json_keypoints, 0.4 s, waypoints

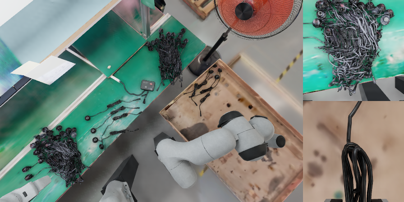R -288 -784 101, 1 1 -100, 69 -72 0, 24. L 307 397 453, 4 -3 -100, 0 -100 3, 78. Camera 226 -239 1246, 13 -10 -99, -59 -81 0
{"right": {"points": [-289.6, -785.1, 221.0, -303.6, -768.2, 101.0, -272.9, -800.3, 101.1]}, "left": {"points": [302.7, 400.6, 572.8, 307.5, 348.2, 454.4, 307.1, 446.0, 451.5]}}

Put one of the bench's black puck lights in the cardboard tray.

{"right": {"points": [-321.9, -820.8, 186.0, -334.0, -809.8, 65.9, -309.4, -833.6, 66.2]}, "left": {"points": [303.0, 400.8, 572.8, 306.9, 348.5, 454.3, 306.7, 446.4, 451.5]}}
